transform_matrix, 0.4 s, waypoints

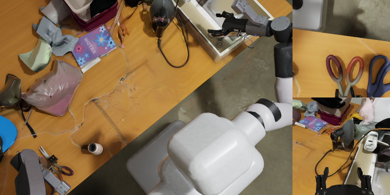R 365 -427 263, 77 30 -57, 38 -92 3, 70. L 370 449 33, 1 0 -100, -17 99 0, 27. Camera 103 146 1241, 20 -16 -97, -63 -78 0
right matrix: 0.518 0.380 0.766 0.365 0.238 -0.925 0.297 -0.427 0.822 0.028 -0.569 0.263; gripper: 0.070
left matrix: -0.986 -0.168 0.012 0.370 -0.168 0.986 0.000 0.449 -0.012 -0.002 -1.000 0.033; gripper: 0.027

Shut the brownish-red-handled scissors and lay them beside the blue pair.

left matrix: -0.987 -0.159 -0.001 0.370 -0.159 0.987 -0.002 0.449 0.001 -0.002 -1.000 0.013; gripper: 0.000
